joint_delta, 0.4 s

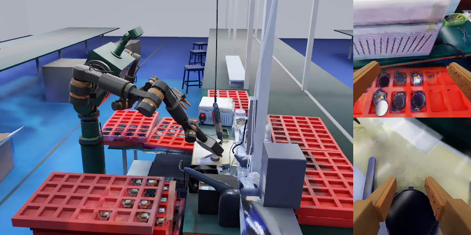R joints 21 69 133 70 -30 -8 -46, 614 -175 27, 50 45 -74, 66 -75 -1, 28. L joints -104 -83 127 -151 27 79 -16, 410 366 107, 79 -14 -59, -18 -98 0, 72. Camera 564 -1775 810, -10 93 -34, 99 10 0

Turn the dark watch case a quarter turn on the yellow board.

R510497487512502495502507 L513505494502498481504500
